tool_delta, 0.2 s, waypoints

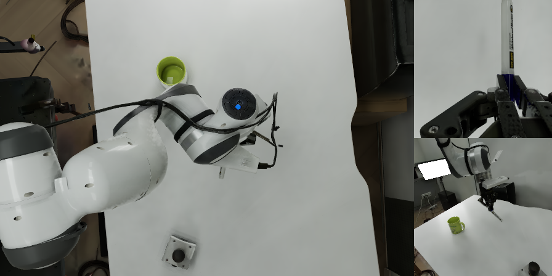R 42 1253 77, -3 99 -16, -98 0 20, 15. Camera 1421, -1 100 7, 100 1 0

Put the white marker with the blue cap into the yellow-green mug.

R485536468498491495486
